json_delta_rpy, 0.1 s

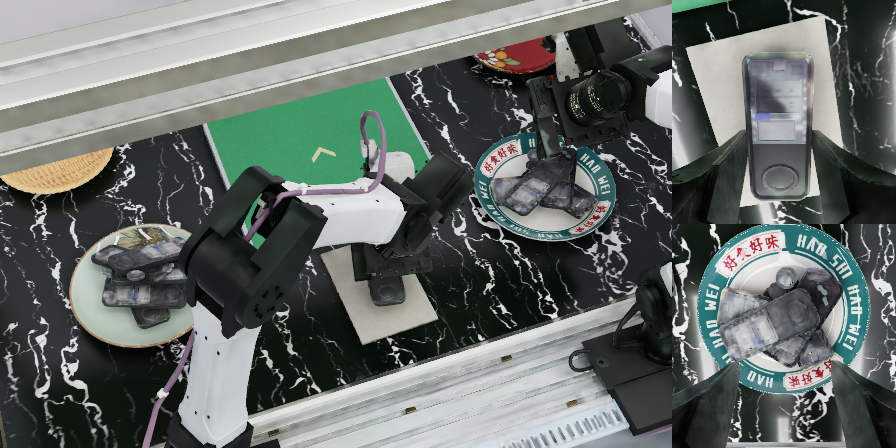R 268 -278 136, 56 0 -83, 0 -100 0, 64. L 219 0 45, 55 -6 -83, -16 -99 -3, 46. Camera -522 323 1198, 57 -20 -80, -33 -94 0

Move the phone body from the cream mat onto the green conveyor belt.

{"right": {"grip": 0.74}, "left": {"position": {"x": 25.0, "y": 4.0, "z": 6.5}, "rotation": {"roll": -0.1, "pitch": 0.0, "yaw": 0.8}, "grip": 0.01}}
